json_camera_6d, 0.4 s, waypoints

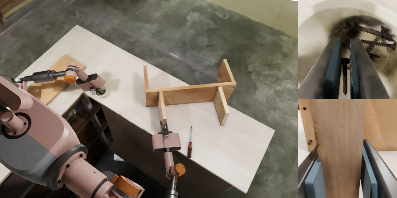R 82 135 1391, -9 -82 56, 100 -8 5, 19. L -299 -45 1544, 34 43 84, -94 25 25, 6. Camera 1362, 0 -49 -87
{"right": {"position": [0.082, 0.135, 1.391], "rotation": [-0.004, -0.566, -0.824, 0.996, -0.079, 0.049], "gripper": 0.019}, "left": {"position": [-0.299, -0.045, 1.544], "rotation": [0.100, 0.871, -0.482, -0.936, 0.247, 0.252], "gripper": 0.006}}

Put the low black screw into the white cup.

{"right": {"position": [0.082, 0.135, 1.391], "rotation": [-0.005, -0.566, -0.824, 0.996, -0.079, 0.049], "gripper": 0.014}, "left": {"position": [-0.300, -0.044, 1.545], "rotation": [0.099, 0.870, -0.483, -0.935, 0.247, 0.255], "gripper": 0.020}}
